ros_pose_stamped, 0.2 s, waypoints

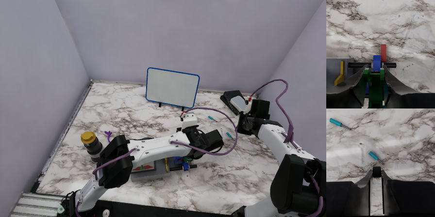R 405 -348 113, 63 -7 -77, -11 -99 0, 15. L 301 -72 126, 74 18 -64, 25 -97 1, 26. Camera -77 5 810, 63 4 -78, 9 -100 3
right_pose: {position: {x: 0.4046, y: -0.3479, z: 0.1133}, orientation: {x: 0.939, y: -0.054, z: 0.339, w: 0.019}}
right_gripper: {position: 0.0151}
left_pose: {position: {x: 0.3010, y: -0.0724, z: 0.1262}, orientation: {x: -0.899, y: -0.114, z: -0.420, w: 0.048}}
left_gripper: {position: 0.0256}

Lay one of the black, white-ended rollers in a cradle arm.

right_pose: {position: {x: 0.4046, y: -0.3480, z: 0.1134}, orientation: {x: 0.939, y: -0.054, z: 0.338, w: 0.020}}
right_gripper: {position: 0.0000}
left_pose: {position: {x: 0.3001, y: -0.0698, z: 0.1241}, orientation: {x: -0.900, y: -0.108, z: -0.418, w: 0.061}}
left_gripper: {position: 0.0130}
